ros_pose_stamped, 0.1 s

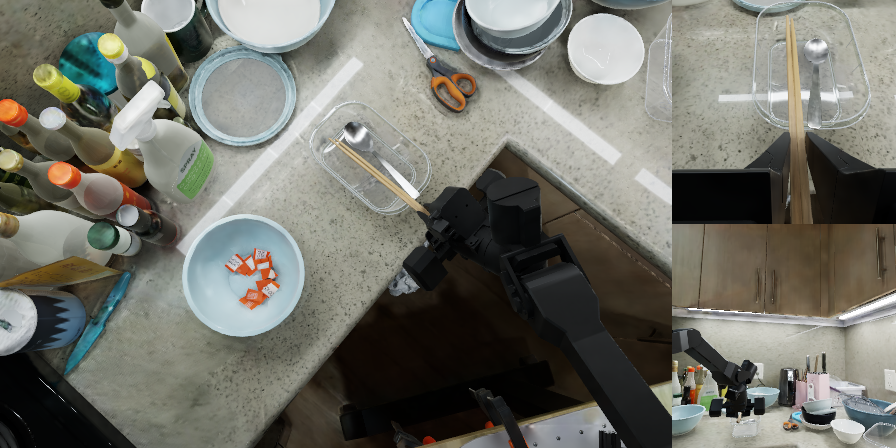R 509 92 103, 60 37 -71, 52 -85 0, 8. Camera 408 259 835, 16 -4 -99, -26 -96 0
pose: {position: {x: 0.5085, y: 0.0922, z: 0.1028}, orientation: {x: -0.890, y: -0.253, z: -0.365, w: 0.102}}
gripper: {position: 0.0085}

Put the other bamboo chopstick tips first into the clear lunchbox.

pose: {position: {x: 0.5106, y: 0.0936, z: 0.0997}, orientation: {x: -0.895, y: -0.255, z: -0.354, w: 0.097}}
gripper: {position: 0.0000}
